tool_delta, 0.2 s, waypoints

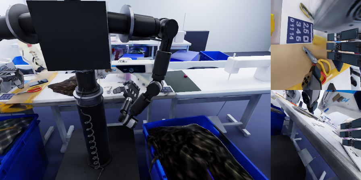R -127 572 999, -79 51 35, -56 -35 -75, 114, tips -110 -43 143, -160 -172 130, -135 -194 129, -111 -215 116. L -926 561 1053, 5 100 7, -68 -2 73, 48, tips -112 63 133, -112 117 132, -88 135 131, -65 157 125. Camera 621, 0 49 87, 100 0 0

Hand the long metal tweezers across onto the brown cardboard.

R509506491500502500499t500500500i500500500m500500500r500500500 L500499502500500500499t500500500i500500500m500500500r500500500
